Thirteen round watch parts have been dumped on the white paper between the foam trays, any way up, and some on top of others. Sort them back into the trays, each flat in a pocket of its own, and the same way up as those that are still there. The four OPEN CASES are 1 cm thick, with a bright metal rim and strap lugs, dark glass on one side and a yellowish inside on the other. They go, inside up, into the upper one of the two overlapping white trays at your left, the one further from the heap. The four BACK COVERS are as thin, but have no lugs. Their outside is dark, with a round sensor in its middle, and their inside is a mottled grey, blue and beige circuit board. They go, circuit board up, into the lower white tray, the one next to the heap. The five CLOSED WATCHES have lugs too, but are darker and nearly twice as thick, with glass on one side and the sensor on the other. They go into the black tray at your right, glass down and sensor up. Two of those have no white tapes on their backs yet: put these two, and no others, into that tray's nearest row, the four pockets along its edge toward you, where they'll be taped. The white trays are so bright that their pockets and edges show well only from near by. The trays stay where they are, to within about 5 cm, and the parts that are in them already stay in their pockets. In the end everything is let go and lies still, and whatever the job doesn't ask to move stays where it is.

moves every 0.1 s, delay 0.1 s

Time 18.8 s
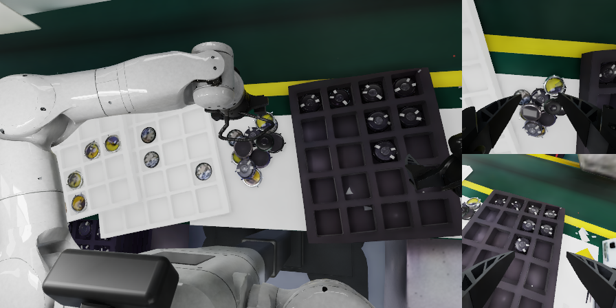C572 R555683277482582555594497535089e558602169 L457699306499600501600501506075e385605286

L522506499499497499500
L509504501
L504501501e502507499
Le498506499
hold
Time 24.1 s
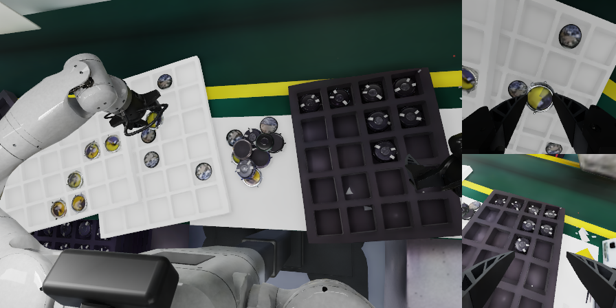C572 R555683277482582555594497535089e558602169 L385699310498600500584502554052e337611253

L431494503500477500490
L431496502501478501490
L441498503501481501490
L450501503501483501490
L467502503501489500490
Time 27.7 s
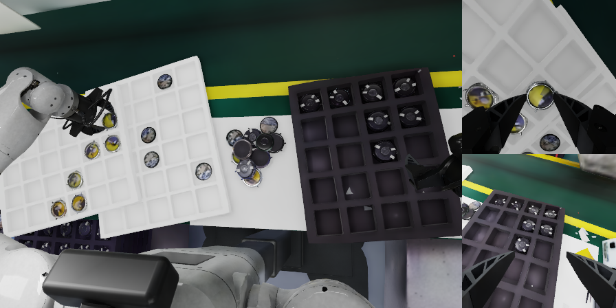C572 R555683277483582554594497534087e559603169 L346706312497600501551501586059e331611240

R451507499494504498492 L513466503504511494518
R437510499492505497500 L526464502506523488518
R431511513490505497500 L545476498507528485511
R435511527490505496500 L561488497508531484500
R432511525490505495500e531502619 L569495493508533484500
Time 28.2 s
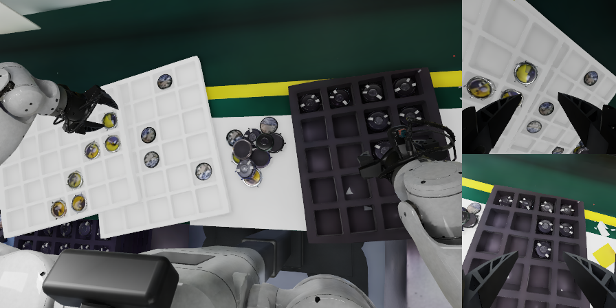C572 R533687280494589545598496522077e564609183 L360693312515599506576485564075e329609235

R423512516489504494500e516494636 L569496492507532484500
R417513498488504494500e497496637 L569496492507532484500
R417512485489503494500e476500630 L570496493507533484500e506517517
R429510471490501495500 L561497493506529486500e508520519
R440510466491503496500 L554501492504524488500
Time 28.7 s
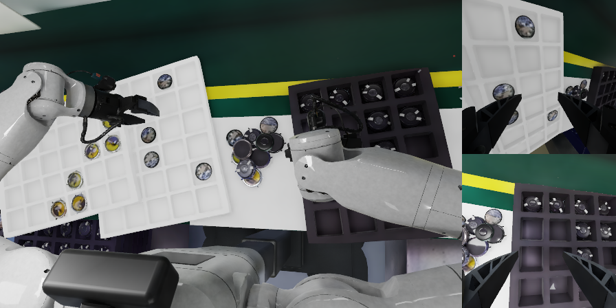C572 R499692282505595530599491510077e566609238 L394691308545589500589455508075e330611239

R438510476491504496500 L535502494502516492500
R434510489491504496500e422500576 L521497501502510496500
R431510497492505496500e416497563 L507495505503504499500
R434510500492505495500 L502496504
R442509499493505496500 L500498502
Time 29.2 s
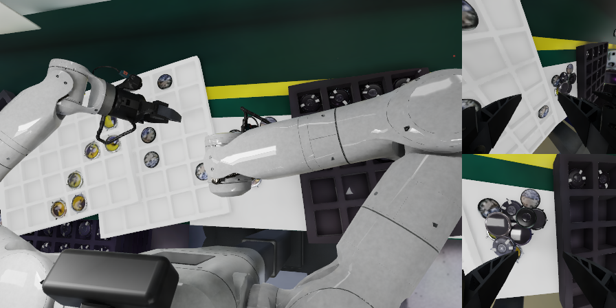C572 R468698274515598511599485501077e535611274 L408691305554584492583446488075e333611246

R450507499494505497500e442503517
R466505499496503498500e460496510
R479503502498502499500
R492502501 Le501494503
R497501500 Le501494503
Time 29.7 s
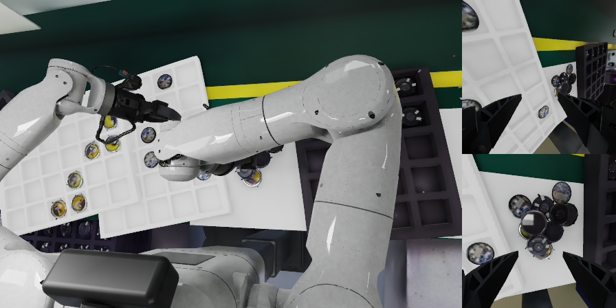C572 R450700274519598502598481496077e513613282 L408691305554584492583446488075e333611246

L500499502
hold
hold
hold
hold
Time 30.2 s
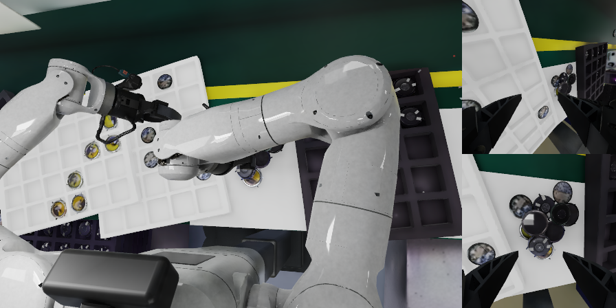C572 R450701274519598502598481496077e512614282 L408691305554584492583446488075e333609247

hold
hold
hold
R501508501502500500486
R502516502503500500486
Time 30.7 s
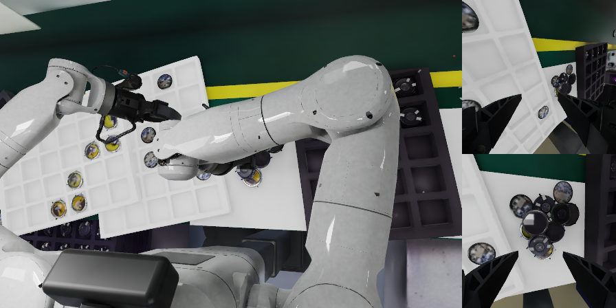C572 R449701274519598502598481496074e512614282 L408691305554584493583446488075e333609247

R505521500502499499492
R505521501
R505518501
R505515501e497500500
R504510500e496497501
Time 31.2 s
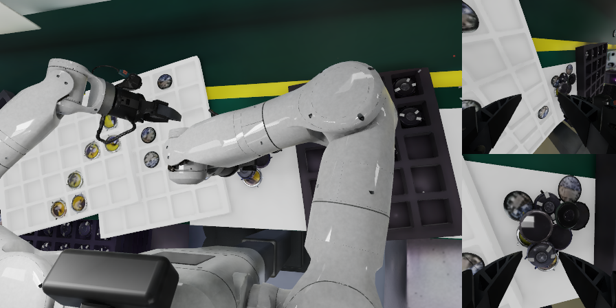C572 R451710274519598505598481496064e511617282 L408691305554584493583446488075e333609247

R503506501
R502502501
hold
R501501501501500499472
R501501501501500499472
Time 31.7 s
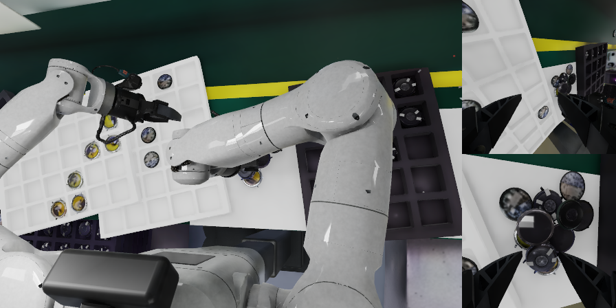C572 R451712274519598505598481496058e511617282 L408691305554584493583446488075e333609247

R501501500501500500483
R502500500500500500484
R502500501500500500484
R501500500
hold
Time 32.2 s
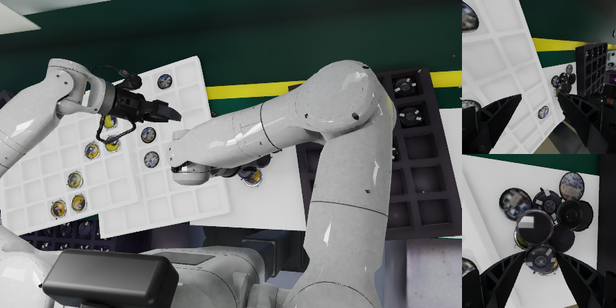C572 R451712274519598505598481496053e512616282 L408691305554584493583446488075e333609247

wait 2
R500488500500501500490
R500476500500502500490
R516472511501511505490
R535475521501519508490
R553484529500523508490
R557490532500523508490
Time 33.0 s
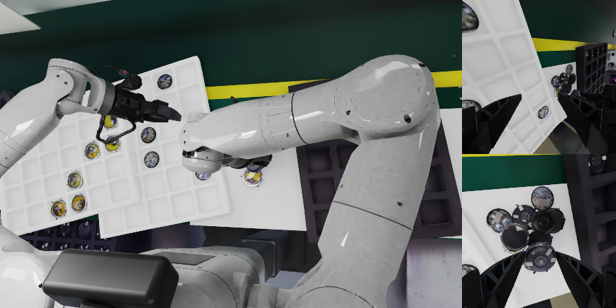C572 R462702279515599503597486478053e526611278 L408691305554584493583446488075e333609247

R561494532500523507490
R561495532501523507490e560503455
R554496528501520506490e546506458
R546496525501517506490
R530496518501512504490
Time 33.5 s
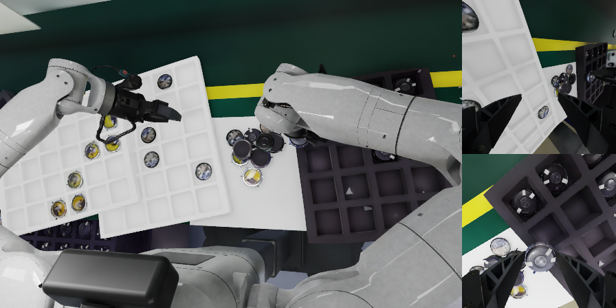C572 R491700293503600500583497444053e554610259 L408691305554584493583446488075e333609247

R520497512500508502490
R507497507500503502490
R502498505e502504496
R499498503
hold
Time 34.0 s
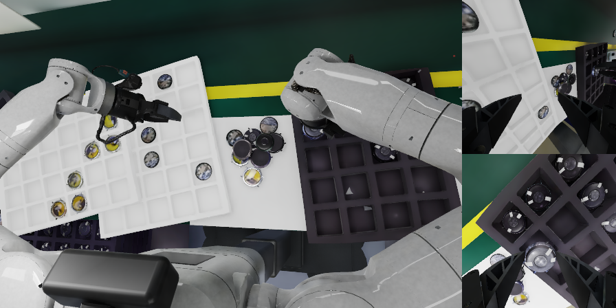C572 R498699297500600500578500437053e559611253 L408691305554584493583446488075e333609247

R499499502
hold
hold
hold
hold
hold
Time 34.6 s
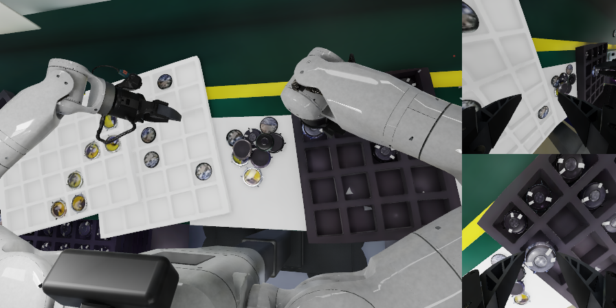C572 R498699297500600500577500437053e559611253 L408691305554584493583446488075e333609247

R499508500
R499515501
R500520499
R500521499
R500518498
R500514498e499513498
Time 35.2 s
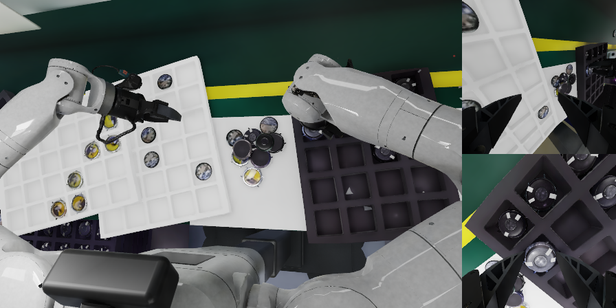C572 R497706298499600500578501437053e558614254 L408691305554584493583446488075e333609247

R501509499e501513497
R500505500
R501502501501500500514
R500501500501500500506
hold
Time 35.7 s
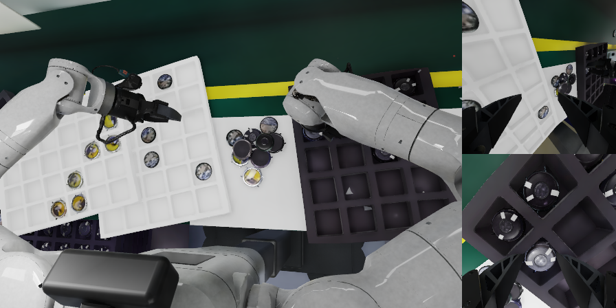C572 R497710298500600501578501437058e558617254 L408691305554584493583446488075e333609247

hold
hold
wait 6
R500490500500498501500 L513502500500499504500
R500479500500497503500 L526505499500499507500
R502471504504485513517 L550508496500500512500
